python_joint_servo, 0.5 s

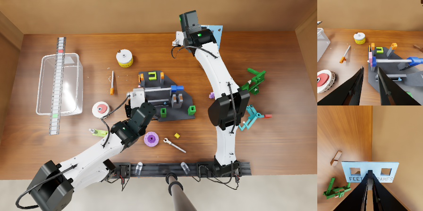R joints 17 129 129 -55 35 -73, 556 -174 217, 61 -39 -69, 74 -4 68, 10. L joints -43 70 35 -6 -40 -28, 302 103 158, 86 4 -51, 5 -100 1, 32. Camera 29 18 894, 30 0 -95, -1 -100 -1
right.servo_j([0.289, 2.256, 2.251, -0.960, 0.608, -1.272])
right.gripper.move(0.010)
left.servo_j([-0.749, 1.217, 0.611, -0.098, -0.692, -0.491])
left.gripper.move(0.032)

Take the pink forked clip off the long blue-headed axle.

right.servo_j([0.209, 2.396, 2.284, -0.993, 0.658, -1.512])
right.gripper.move(0.000)
